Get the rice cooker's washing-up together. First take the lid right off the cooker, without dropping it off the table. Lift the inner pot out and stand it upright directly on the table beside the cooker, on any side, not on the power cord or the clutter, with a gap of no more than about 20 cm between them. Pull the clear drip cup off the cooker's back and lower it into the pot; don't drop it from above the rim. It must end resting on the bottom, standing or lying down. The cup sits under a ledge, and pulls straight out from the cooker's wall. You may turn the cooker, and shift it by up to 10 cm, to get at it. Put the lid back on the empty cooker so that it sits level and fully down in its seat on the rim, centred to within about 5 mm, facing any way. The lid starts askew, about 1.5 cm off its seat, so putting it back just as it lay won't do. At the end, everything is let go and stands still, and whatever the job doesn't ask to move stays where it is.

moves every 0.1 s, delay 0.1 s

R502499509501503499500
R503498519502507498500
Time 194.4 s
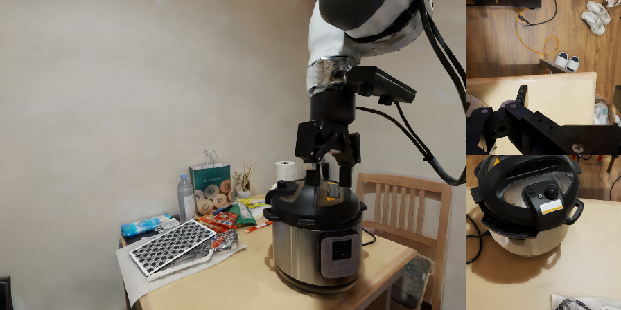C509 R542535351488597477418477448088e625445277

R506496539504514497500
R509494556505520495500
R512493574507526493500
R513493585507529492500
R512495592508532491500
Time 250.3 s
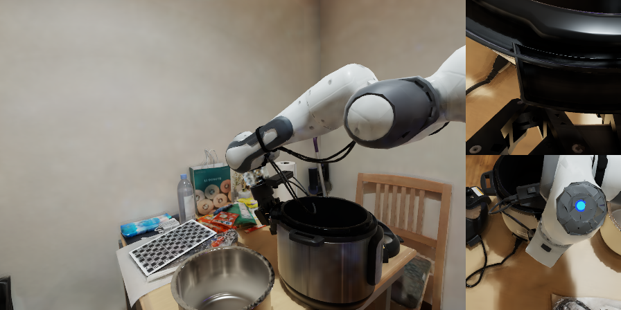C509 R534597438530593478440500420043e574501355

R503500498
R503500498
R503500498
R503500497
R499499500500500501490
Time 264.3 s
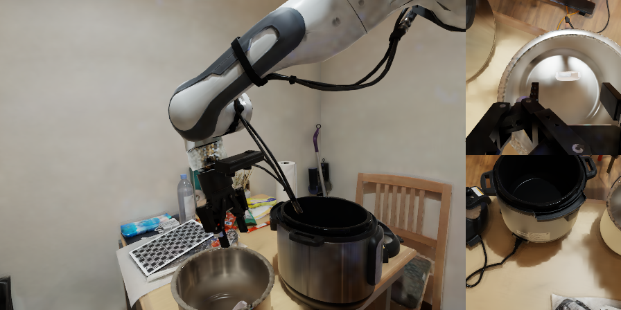C509 R500566377526595485441503419066e575462321

R576472554499490505500
R584488557499489505500
R583497558500488506500
R581500558501487507500
R579500558502487507500
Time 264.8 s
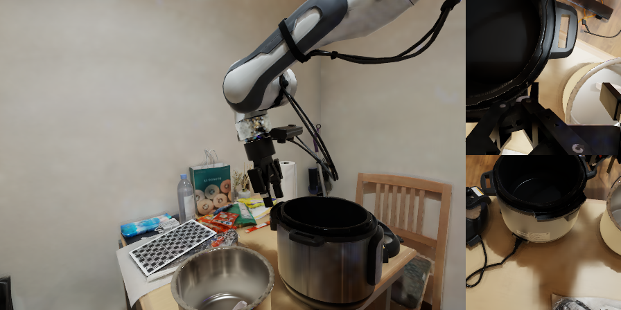C509 R532556401521597488450500414066e590455320

R577498558503487508500
R576497559503487508500
R575497560503487508500
R575497562503487508500
R573497563503487508500
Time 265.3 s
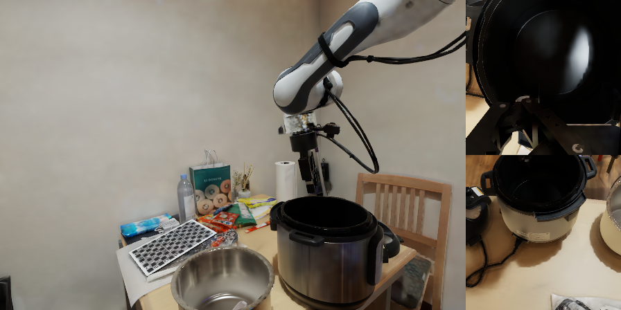C509 R561556421515599493460500408066e598452322

R572498564502487508500
R569499566502487509500
R568501571502487509500
R567505576502487509500
R567510579502487508500
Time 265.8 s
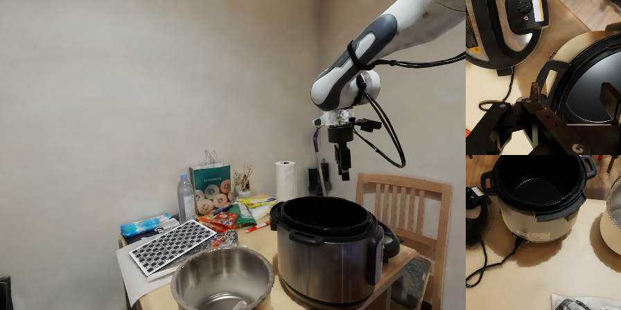C509 R596554442506600499474501403066e606455329

R561528576502489507500
R554545572502490506500
R539566561502492505500
R527580552501493504500
R515585542500495503500
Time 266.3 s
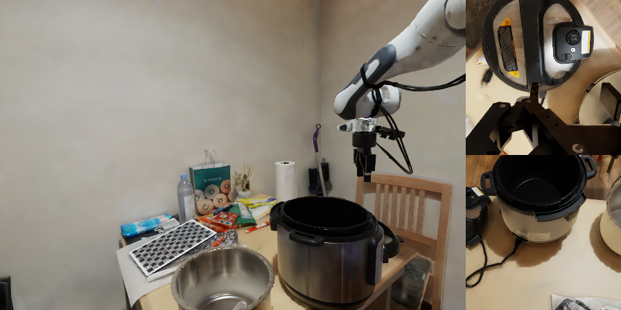C509 R618565459501600502482502402066e611464342

R508583535500496503500
R503567530501496503500
R501552526501497503500
R498530522501497504500
R496515520501498504500
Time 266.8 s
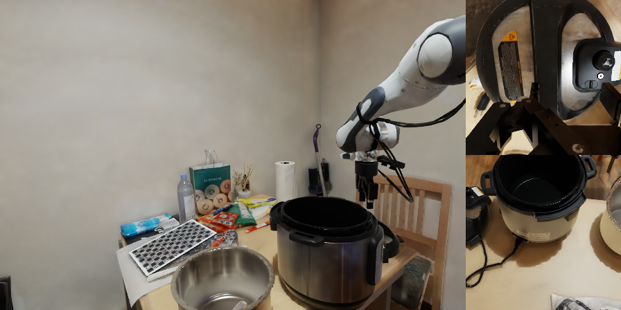C509 R624592465502600501484501401066e612477355

R495506518501498504500
R494503516501498504500
R494504513501498504500
R494506511500498504500
R496506510500498503500
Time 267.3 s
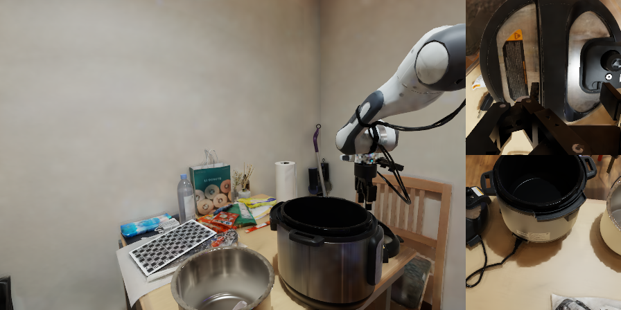C509 R624593467501600502484502401066e612479356

R498504509
R498500506
R498497503
R498496500
R499496499
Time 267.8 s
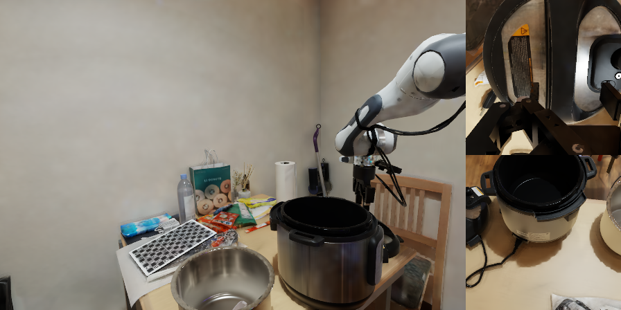C509 R623595470498600502486502401066e613482358

R500498498
R500499497
R501500497
R501500497
R501500497
R501500497
R501500497
R501500497
R501500497
R501500497
R501499498
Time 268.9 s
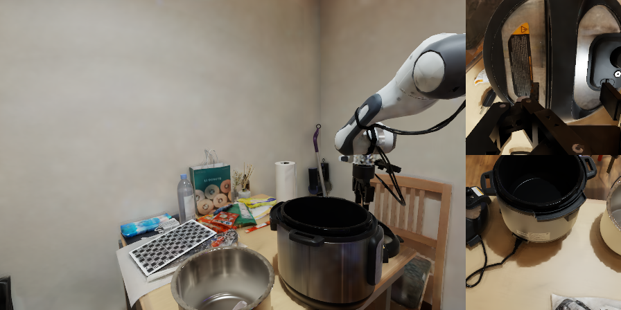C509 R623594470498600502486501401066e613482359

R500498499
R500498499
R500498500
R500510500
R500522501501499500500
R500534503
R499542506
R498544509
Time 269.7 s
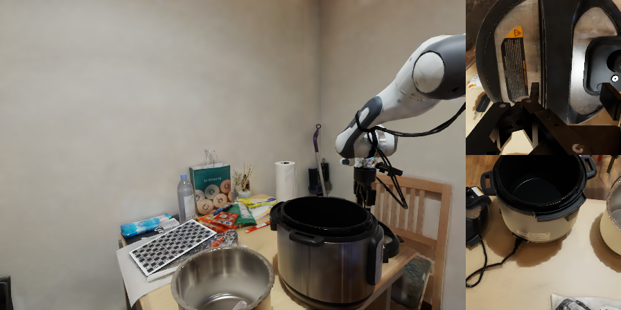C509 R623599468499600501486500401066e613483359

R497542510503499501500
R497530511503499501500
R497519511503499501500
R498510511503499501460
R498505512503499501460
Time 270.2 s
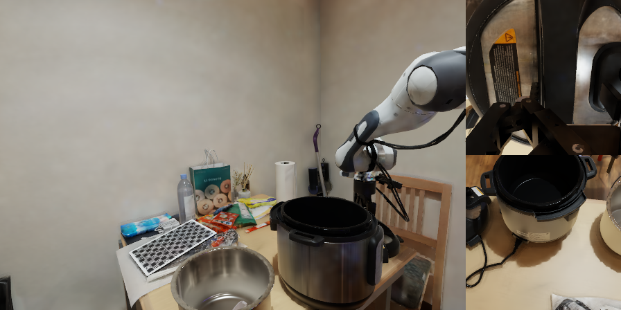C509 R623609468499600501486501401064e613487362

R498505511502499501460
R497505510502500501460
R497507506500500502460
R497508503500500501469
R497508503500500501471
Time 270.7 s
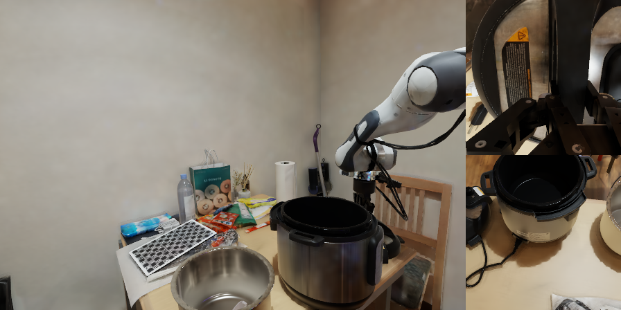C509 R623608470499600504486503401030e613488362

R497508503500499501471
R497508503500499501471
R497508502
R497507502
R497507502
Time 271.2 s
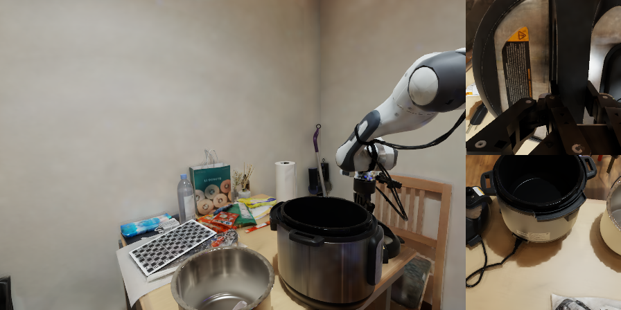C509 R623608470498600504486503401030e614487362

R497507502
R497496502
R497484502
R497464502
R497444502
R497421502
R499424501
R501411499
R504428497
R505421495
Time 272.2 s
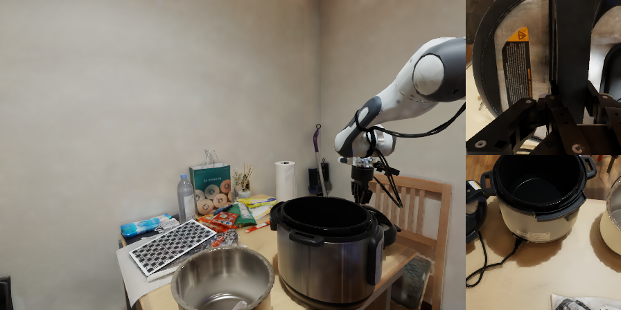C509 R621592472495600504487503401030e614482359

R507413495499501497490
R508425495499501497490
R508416495500501497490
R508409495500502496490
R508424495500502496490
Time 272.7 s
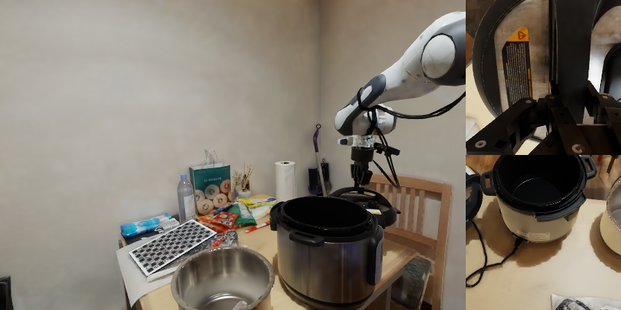C509 R620576472495600503488502401030e614477355

R508416495501503496490
R508411494501504496490
R508425493500504496490
R502426487500510497490
R495428482500517497490
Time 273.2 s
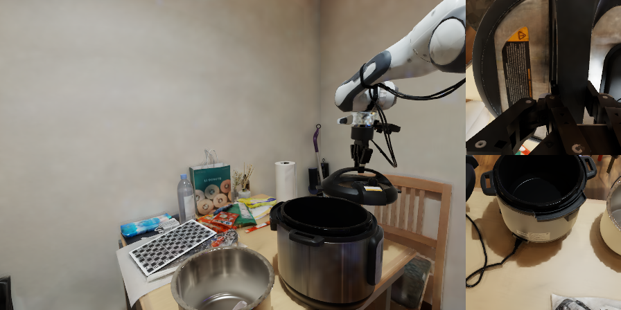C509 R620556472495600502488502401030e614472351

R488441475500523496490
R483451470500527496490
R480462466500529496490
R480471461499531496490
R482474459500531497490
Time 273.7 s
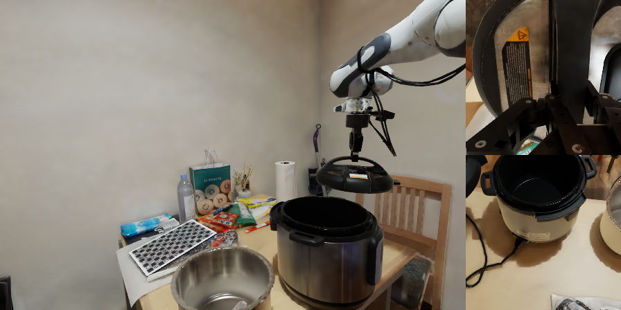C509 R612546467495600502463500407030e612467346

R484475460501531497490
R485474461502531497490
R486474462503531497490
R485474462503531497490
R485474463503531497490
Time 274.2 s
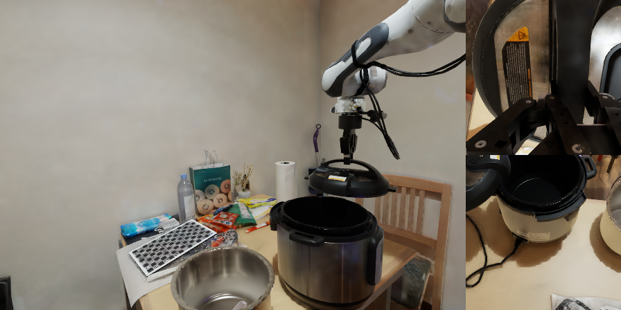C509 R601546456497600499430497428030e608460338

R484475463503531497490
R484475464503531497490
R484475464504531497490
R485475465504531497490
R485475465504531497490
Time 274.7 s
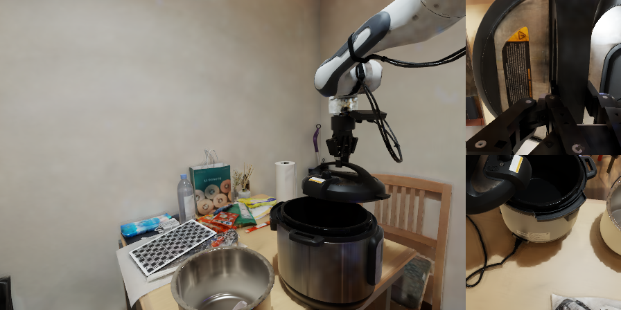C509 R591546446498600498410498457030e605456330

R485475466504531498490
R485475466504531498490
R485475467504530498490
R485476467504530498490
R485476468505530498490
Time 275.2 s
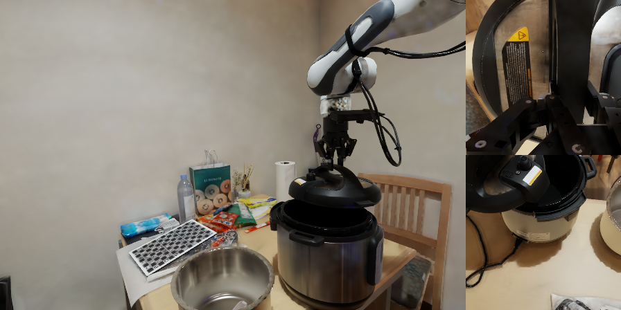C509 R582546437499600496401499488030e604452324

R485476468505531498490
R484476468505531498490
R483476468505531499490
R483476469505530499490
R483476469505530499490
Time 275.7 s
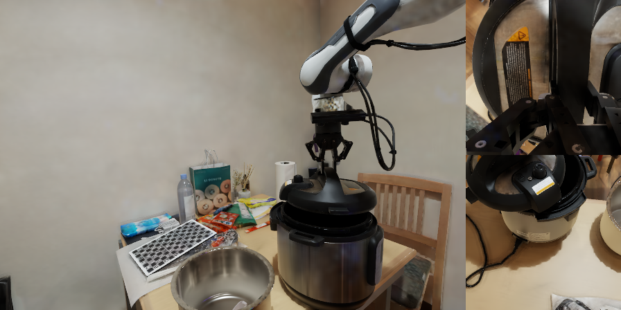C509 R571546427500600496404501527030e604450318

R484476470505530499490
R492476478505522499490
R495481481505519499490
R498484484505517499490
R498487485505517499490
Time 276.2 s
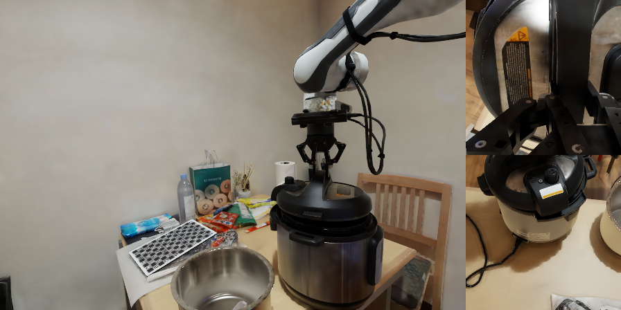C509 R564547419499600495414502551030e604448314

R499486487505514499490
R501486490505510499490
R504485493506507499490
R506486495506505500490
R506487495505504500490
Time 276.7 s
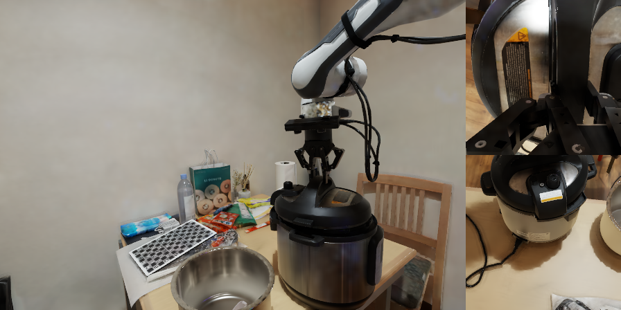C509 R562550417500600495419503559030e604448313

R506489495505504500490
R506490495505504500490
R506488496505504500490
R505486496505503500490
R505486496504503500490
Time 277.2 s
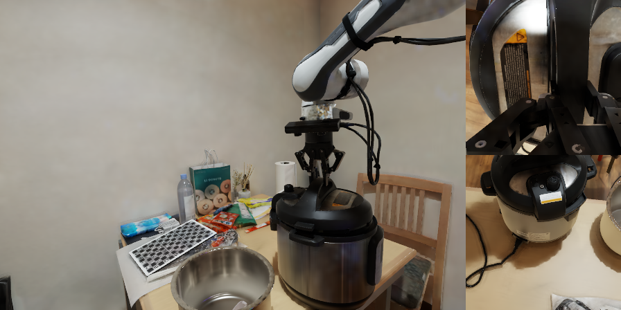C509 R562551417500600496420502560029e604448313

R505486496504503500490
R505486496504503500490
R505486496504503500490
R505486497504503499490
R505486498503502499490
R504487499
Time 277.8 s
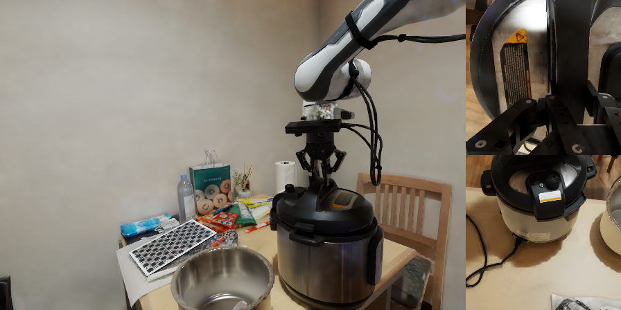C509 R562551416500600498421502562029e605447311

R502490501
R501495501
hold
R500503501
R500503501
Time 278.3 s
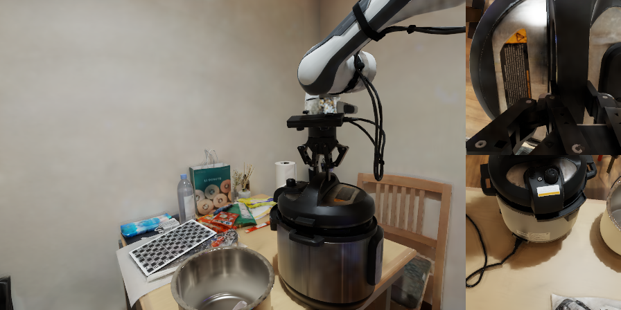C509 R563547416500600500422500562029e607446309

R499503501
R499502502
R499502502
R499501502
R500501502
R499500502
R499499503
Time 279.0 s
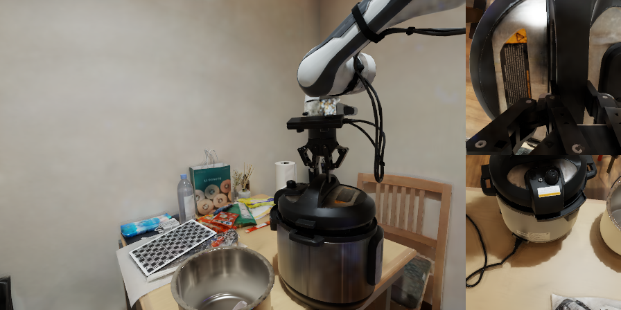C509 R563548415500600499422501562029e607447309

R499498503
R499498502
R500498501
hold
hold
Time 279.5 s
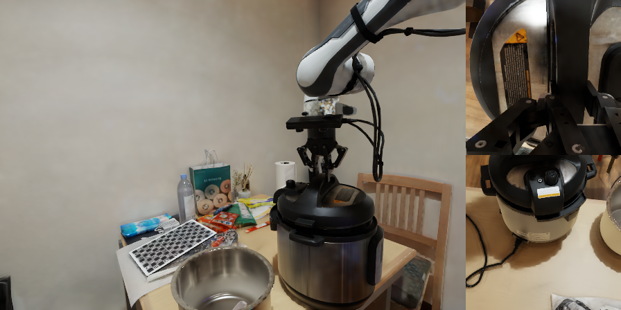C509 R563548416500600500422501562029e606447309

hold
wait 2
R502504501499500504490
R504508501498499508490
R503511501498499508490
R502513501498499507490
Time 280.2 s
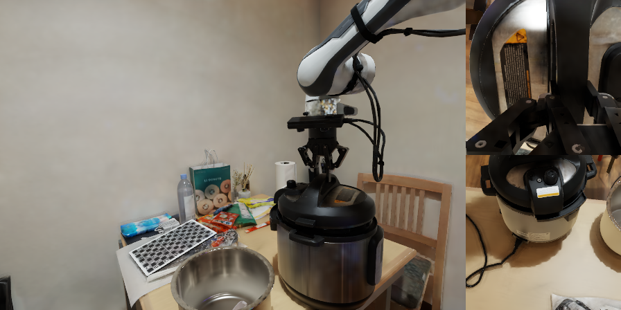C509 R564548416498600498422500562029e606447310

R500514500499499505490
R497515499500499504490
R498516499501500504490
R498517499501500503490
R499515498501500503490
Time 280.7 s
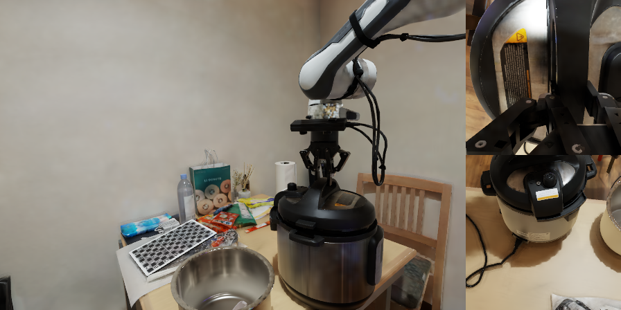C509 R564551416496600496422499562029e606447311

R499511498501499503490
R499510498502499503490
R499510498502499503490
R499510498502500503531
R499510498501500503531
R499510498501500503531
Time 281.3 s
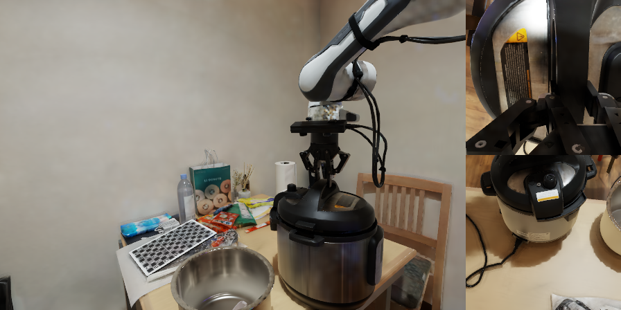C509 R564552417495600496422499562034e606447312

R501510496500500502521
R502509494499500501512
R502506494
R501502495
R500499497
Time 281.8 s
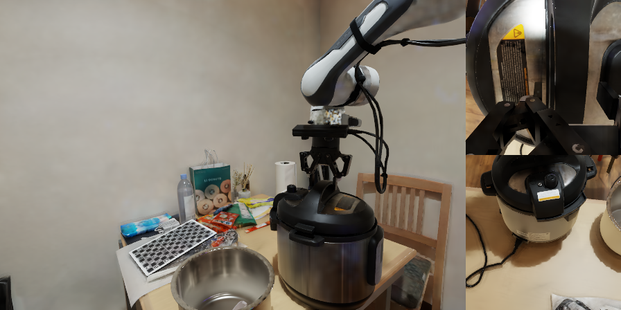C509 R564555417493600497422496562060e606447312

R499498498
R500498499
hold
hold
hold
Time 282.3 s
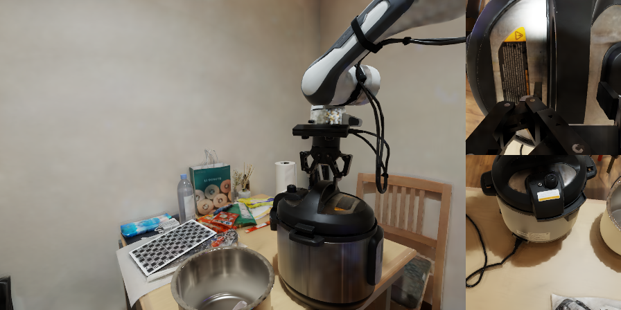C509 R564554416493600497422496562060e606447311

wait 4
R500491500
R500482500
R500465500
R500450501
R500441502
R501438502
R502449503
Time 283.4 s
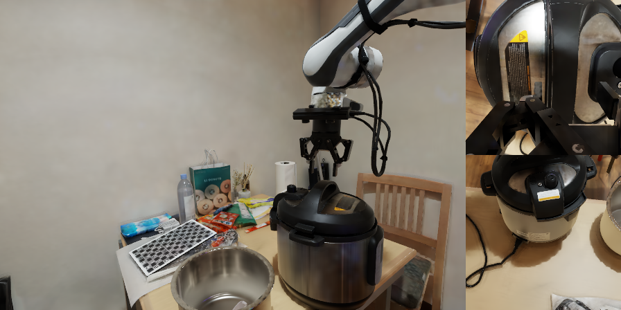C509 R563542415491600497421495561060e609446308

R503460504500501497500
R504477505500501497500
R504490505500501496500
R504497505500502496500
R504499505500502496500
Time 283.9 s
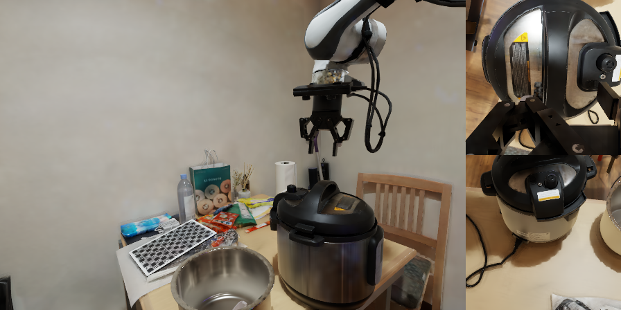C509 R563530415490599497421494561060e610445305

R504499505500501496500
R503499505500501496500
R502499505500501497500
R500499505
R499501504
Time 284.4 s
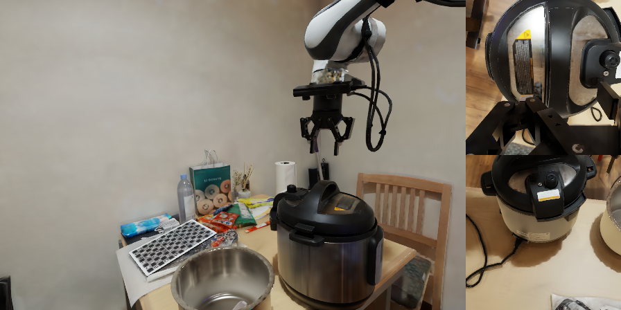C509 R564529415492600498421495562060e610445305

R499502503
R499502502
hold
hold
hold
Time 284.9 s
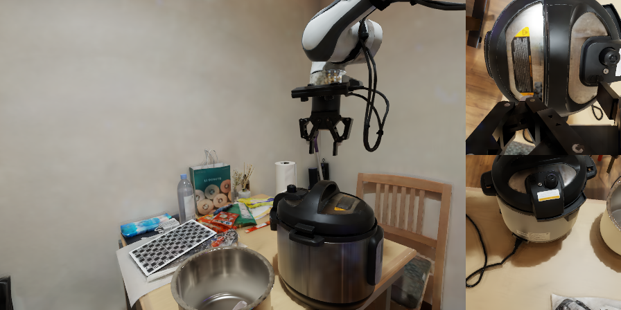C509 R564530416493600497422496562060e609446306

hold
hold
hold
hold
hold
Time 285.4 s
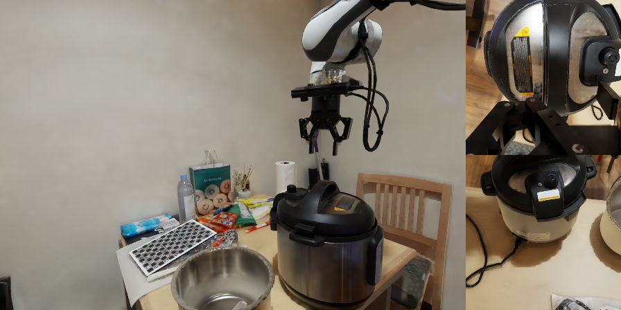C509 R564530416493600497422496562060e609446306

hold
hold
hold
hold
hold
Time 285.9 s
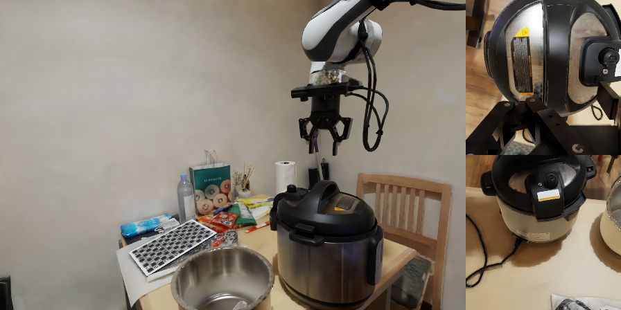C509 R564530416493600497422496562060e609446306

hold
hold
hold
hold
hold
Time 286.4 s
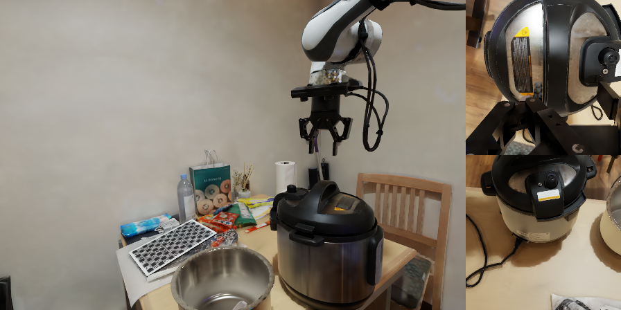C509 R564530416493600497422496562060e609446306

done
